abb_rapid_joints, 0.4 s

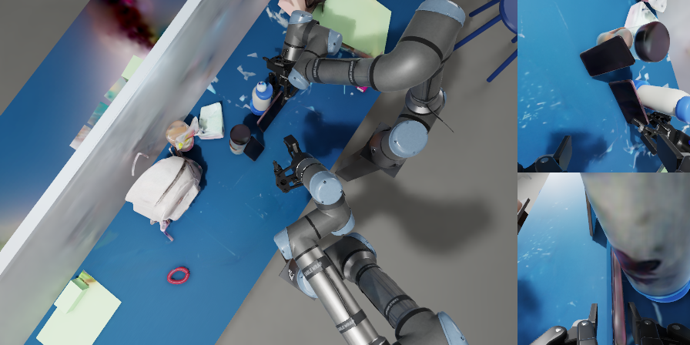R joints -87 -113 -117 -56 136 -86, 453 -191 49, -24 71 -66, 94 0 -34, 35. L joints -114 -61 -135 -45 87 -85, 299 -9 250, 43 -25 -87, 75 -43 50, 87. Camera 268 218 1452, 7 -9 -99, -82 -57 0
T_ROB_R: MoveAbsJ [-86.6,-112.9,-117.4,-56.4,136.5,-85.7], vmax, fine, tool0;
T_ROB_R: g_MoveTo 35.3;
T_ROB_L: MoveAbsJ [-113.6,-60.5,-134.6,-45.0,86.8,-84.8], vmax, fine, tool0;
T_ROB_L: g_MoveTo 87.4;

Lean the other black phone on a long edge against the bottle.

T_ROB_R: MoveAbsJ [-89.0,-110.9,-113.5,-64.7,135.8,-89.0], vmax, fine, tool0;
T_ROB_R: g_MoveTo 37.4;
T_ROB_L: g_MoveTo 87.6;
